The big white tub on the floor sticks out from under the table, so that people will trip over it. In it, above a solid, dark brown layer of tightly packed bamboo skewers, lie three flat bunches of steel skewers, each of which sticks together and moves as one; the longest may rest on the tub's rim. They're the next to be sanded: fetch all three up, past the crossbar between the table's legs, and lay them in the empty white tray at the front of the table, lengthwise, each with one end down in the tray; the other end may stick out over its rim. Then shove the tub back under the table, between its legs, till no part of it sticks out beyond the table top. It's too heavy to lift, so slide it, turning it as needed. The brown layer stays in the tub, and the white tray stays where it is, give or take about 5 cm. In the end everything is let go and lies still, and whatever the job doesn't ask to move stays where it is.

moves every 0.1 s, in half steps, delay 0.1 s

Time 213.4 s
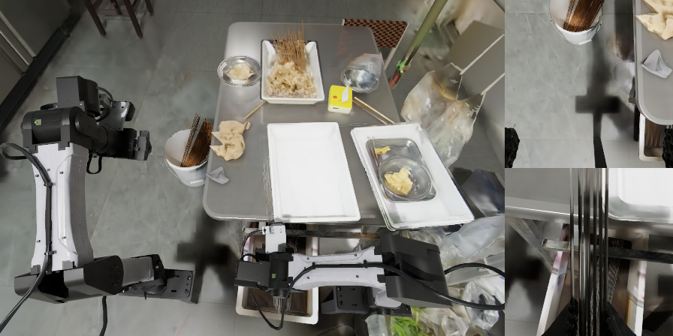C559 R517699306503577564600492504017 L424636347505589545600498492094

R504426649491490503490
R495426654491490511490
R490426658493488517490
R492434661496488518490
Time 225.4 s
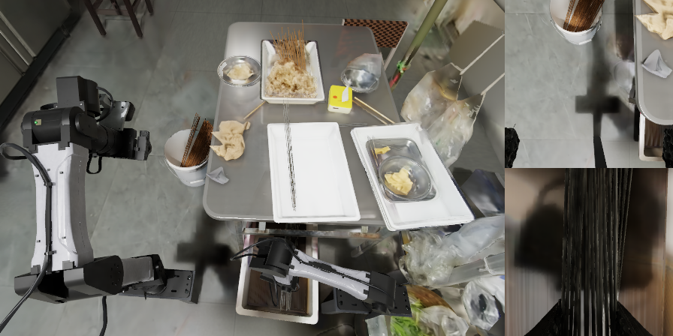C559 R537809304512592538599492489030 L424636347505589545600498492094

R447476512507502515490
R449478511507502515490
R457484510506500513490
R477492508504502507490
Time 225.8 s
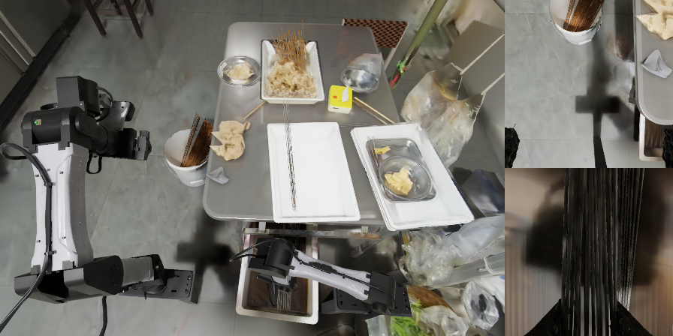C559 R534807304509592539599495489030 L424636347505589545600498492094

R495498504
hold
R503502503
R503500503
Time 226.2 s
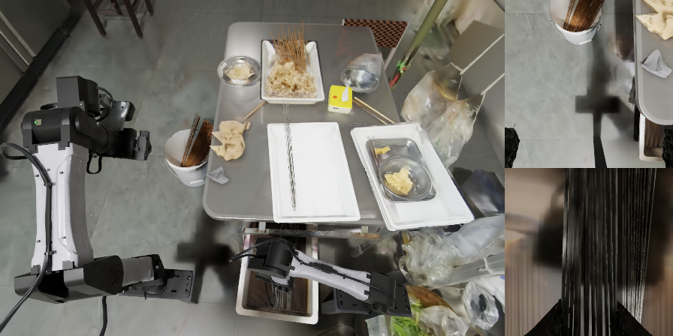C559 R530806305506591540599499488030 L424636347505589545600498492094

hold
hold
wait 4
R497488473500496500490
R491476444499492498490
